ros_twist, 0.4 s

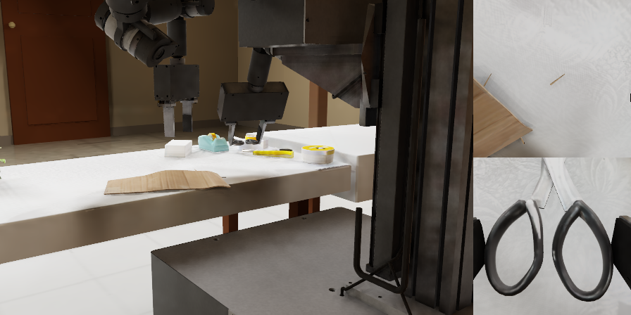R 366 -69 77, 52 -17 -84, -31 -95 0, 67. L 437 82 104, 0 0 -100, 57 -82 0, 86. Camera -644 644 265, 81 -55 -19, -56 -83 0

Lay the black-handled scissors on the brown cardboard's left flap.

right_twist: {linear: {x: 0.012, y: 0.041, z: 0.015}, angular: {x: 0.00, y: -0.02, z: 0.55}}
right_gripper: {position: 0.060}
left_twist: {linear: {x: 0.000, y: 0.000, z: 0.000}, angular: {x: 0.00, y: 0.00, z: 0.00}}
left_gripper: {position: 0.086}
